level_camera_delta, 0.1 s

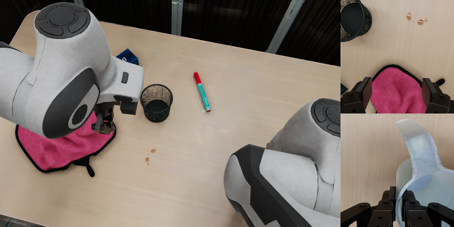R 220 691 149, -3 100 -5, -17 -5 -98, 6. L -134 612 283, 1 100 5, -13 5 -99, 55. Camera 822, 0 91 42, 100 0 0

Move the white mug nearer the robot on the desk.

R532536502500499498494 L568549545499499500494
